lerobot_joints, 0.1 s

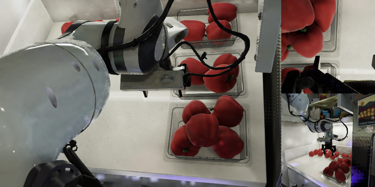R joints -14 -12 1 -139 -2 126 -7, 439 -110 162, -3 -2 -100, 11 99 -2, 87. Camera -34 -200 848, 57 18 -80, 1 -98 -21
{"j1.pos": -14.1, "j2.pos": -12.1, "j3.pos": 0.7, "j4.pos": -139.1, "j5.pos": -2.2, "j6.pos": 125.9, "j7.pos": -6.8, "grip.pos": 100}

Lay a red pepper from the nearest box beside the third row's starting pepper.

{"j1.pos": -15.4, "j2.pos": -16.9, "j3.pos": -2.2, "j4.pos": -142.8, "j5.pos": -3.9, "j6.pos": 124.4, "j7.pos": -15.8, "grip.pos": 100}
